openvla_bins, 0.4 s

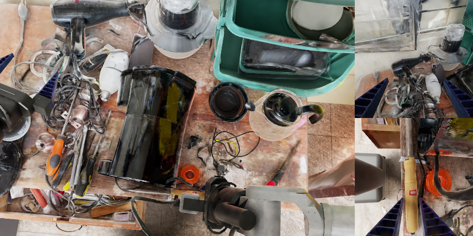R 62 207 908, -41 8 91, 10 -99 13, 32. L -302 -108 716, 35 -78 51, 93 37 -6, 103. Camera 951, 0 -25 -97

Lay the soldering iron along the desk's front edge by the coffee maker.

138 125 110 128 128 128 78 128 128 128 128 128 128 255
